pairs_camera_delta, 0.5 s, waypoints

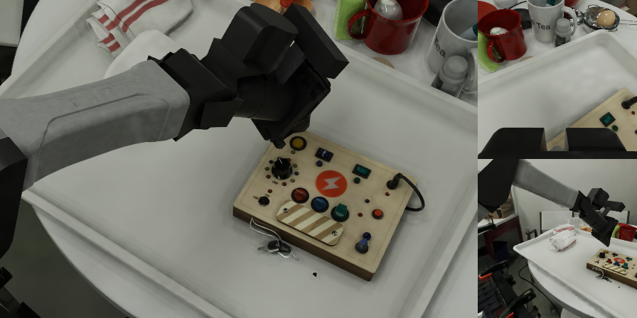R 80 -42 895, 67 2 74, 48 76 -45, 0. Camera 817, 0 -52 -86

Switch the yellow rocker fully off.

position x=-4 y=+18 z=+22 rotation rx=-1.6 ry=-1.9 rz=+1.2
